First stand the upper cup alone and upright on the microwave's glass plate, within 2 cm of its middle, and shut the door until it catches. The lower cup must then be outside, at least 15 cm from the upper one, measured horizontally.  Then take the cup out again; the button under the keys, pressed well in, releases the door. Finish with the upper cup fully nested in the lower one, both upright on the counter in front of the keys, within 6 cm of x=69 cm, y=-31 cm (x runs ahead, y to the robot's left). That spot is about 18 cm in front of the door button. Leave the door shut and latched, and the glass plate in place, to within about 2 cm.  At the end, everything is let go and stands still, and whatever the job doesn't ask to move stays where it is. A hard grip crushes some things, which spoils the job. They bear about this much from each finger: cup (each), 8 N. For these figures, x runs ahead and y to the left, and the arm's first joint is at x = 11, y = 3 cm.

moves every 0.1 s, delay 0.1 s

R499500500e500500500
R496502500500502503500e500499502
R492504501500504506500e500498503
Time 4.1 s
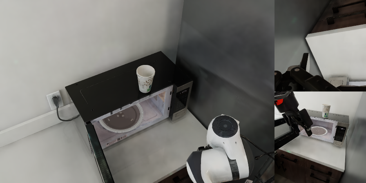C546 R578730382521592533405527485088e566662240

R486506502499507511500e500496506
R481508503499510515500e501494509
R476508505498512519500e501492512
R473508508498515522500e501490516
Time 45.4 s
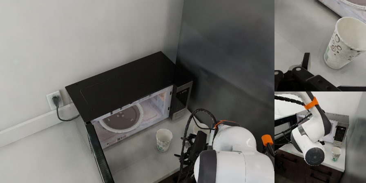C546 R548780420431550553544471585086e562654320

R508524499502513524500
R508526501502514524500
R507528502501513522500
R506527502501511520500
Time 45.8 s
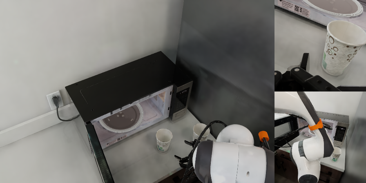C546 R550783420429530564561481577088e563659329

R504525501500509517500
R502519501499506512500
R502517501499505511500
R502514503500505512500
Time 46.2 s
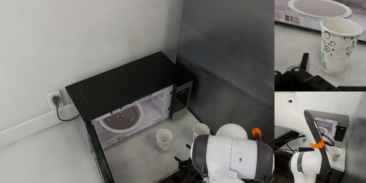C546 R551788420432518571570490570088e564665339

R502514503500506513500
R503517503500506514500
R502517502499504511500
R502515501498502508500
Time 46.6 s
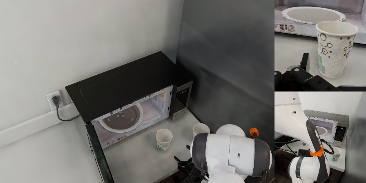C546 R552789421435509575575495566088e566669344

R501512501498501505500
R500508502498501504500
R500506501498501504500
R499506500498500504500
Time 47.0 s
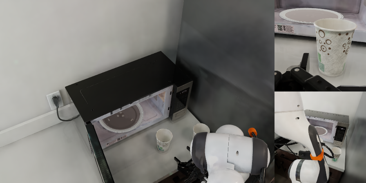C546 R552791421435507576576497565088e566672346

R500506500498500503500
R501505500498500502500
R500504500
hold
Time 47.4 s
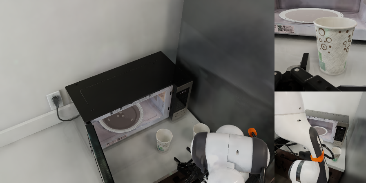C546 R552793421436507576576500565088e567673347

hold
hold
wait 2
R491503511501500500500
R483507523
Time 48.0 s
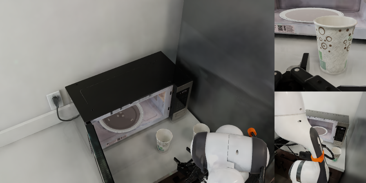C546 R552793422435507576576500565088e567674348

R479510527501500501500
R474515531
R472520534500499500500
R475520531
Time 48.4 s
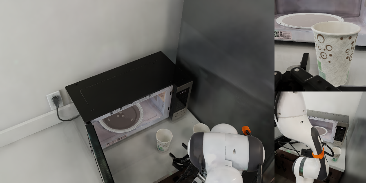C546 R546793429436503577577501564088e565677350

R476518531
R479516529
R481513526
R486510519
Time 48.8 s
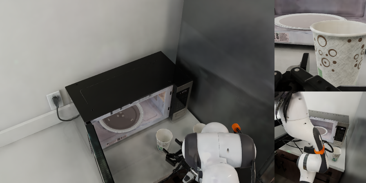C546 R539796438435501576576501565088e562681354

R488509516
R490508514
R490508513
R491508512
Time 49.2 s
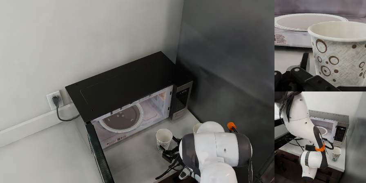C546 R535797442435501576576501565088e560683355

R491508511
R492508510
R492507509
R492507509
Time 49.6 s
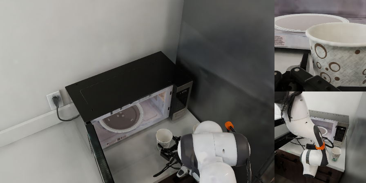C546 R533797445435501576576501565088e559683356

R493507507
R495507505
R497507503
R498507502
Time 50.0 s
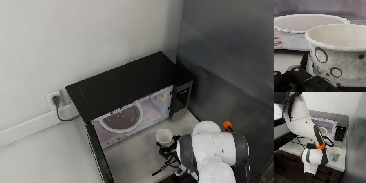C546 R531797447435501576576501565088e558684356

R498507502
R498505501
R498503501
hold
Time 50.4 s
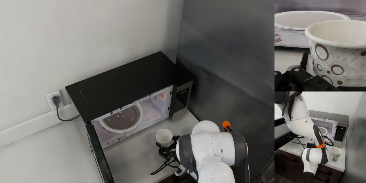C546 R531799447435504576576500565088e558684356

hold
R502500500
R502500499
hold
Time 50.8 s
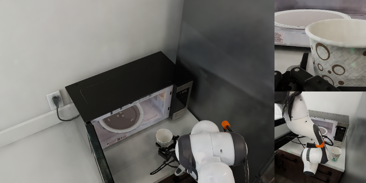C546 R531799447435504576576500565088e558684356

hold
hold
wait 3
R501499499501500501488
R501499499501500501488
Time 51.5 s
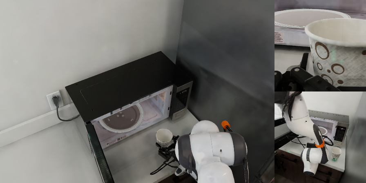C546 R531799447435505576576500565087e557684356

R500499499501500501491
hold
R500498500
R500498500
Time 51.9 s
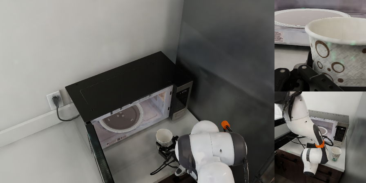C546 R531799447435504576576500565076e557684356

hold
hold
hold
hold
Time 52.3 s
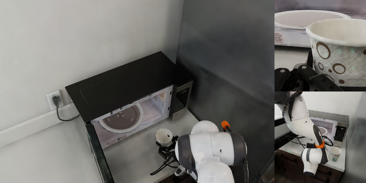C546 R531799447435503576576500565076e557684356

R501486500
R501472500
R498452502501498501500
R494436502501496501500
R482431502501493501500
